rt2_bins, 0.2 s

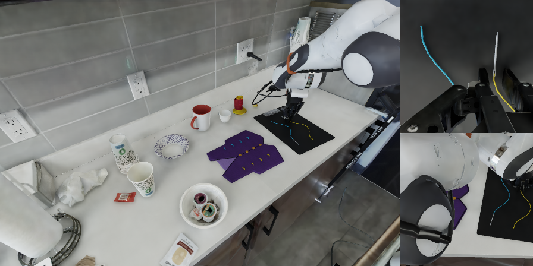R 624 -262 15, -1 0 -100, -5 -100 0, 22. Camera 159 500 631, 67 -35 -65, -51 -86 -6

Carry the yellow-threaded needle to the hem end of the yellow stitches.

0 127 128 131 128 128 128 197
